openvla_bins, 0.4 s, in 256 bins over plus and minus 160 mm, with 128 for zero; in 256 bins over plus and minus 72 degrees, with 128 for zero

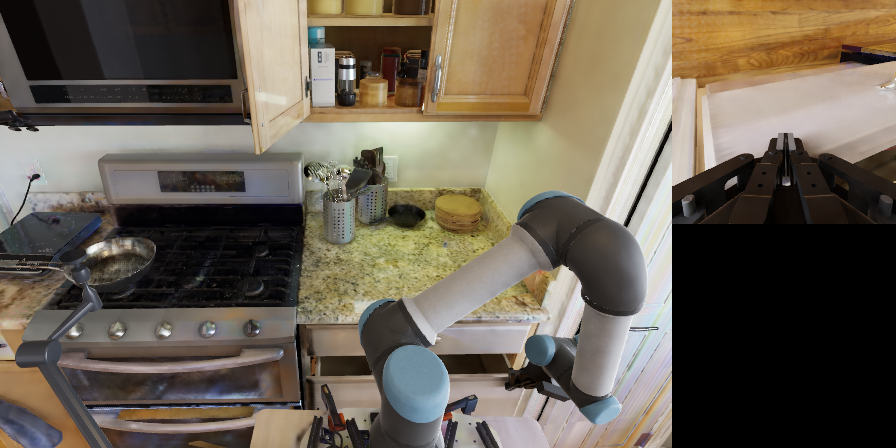R 539 497 1186, -40 62 67, -91 -37 -20, 1. Camera 820, 0 -86 -52

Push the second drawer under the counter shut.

128 113 157 148 129 146 0
